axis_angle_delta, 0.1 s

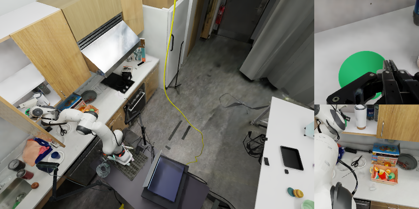R 793 256 593, 83 3 -56, -9 -98 -18, 4. Camera -697 215 1871, 35 -47 -81, -80 -60 0

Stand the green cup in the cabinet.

position: -0.3 -0.2 0.0; rotation: -0.45 0.77 -0.45 0.3; gripper: 0.3
